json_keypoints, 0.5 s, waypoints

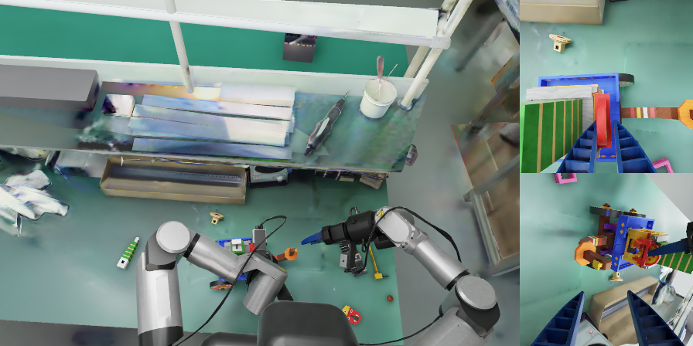R 391 -109 229, -8 70 -71, -25 67 69, 47. L 343 63 198, 50 12 -86, 14 -99 -6, 17. Camera 57 56 1356, 45 1 -89, 6 -100 2
{"right": {"points": [400.5, -193.4, 314.5, 399.5, -132.0, 206.1, 382.5, -86.7, 252.8]}, "left": {"points": [283.0, 48.5, 300.3, 345.6, 45.2, 196.3, 340.6, 81.6, 198.7]}}

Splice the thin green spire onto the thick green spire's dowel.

{"right": {"points": [400.6, -193.6, 314.5, 399.7, -132.5, 205.7, 382.5, -86.5, 253.0]}, "left": {"points": [243.7, 44.6, 364.4, 304.3, 40.7, 259.3, 299.8, 76.6, 261.6]}}
